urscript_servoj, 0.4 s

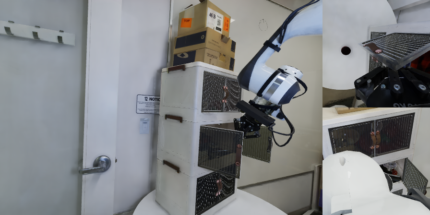R joints -7 1 1 -146 67 172 12, 526 -109 471, 49 6 -87, 86 11 50, 0. Camera 152 570 628, 82 -57 -4, -57 -82 5
servoj([-0.1285, 0.0185, 0.0138, -2.5408, 1.1735, 3.0055, 0.2022])
rq_move(255)

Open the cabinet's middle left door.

servoj([-0.0778, -0.0319, 0.0807, -2.6346, 1.0057, 3.1014, 0.5296])
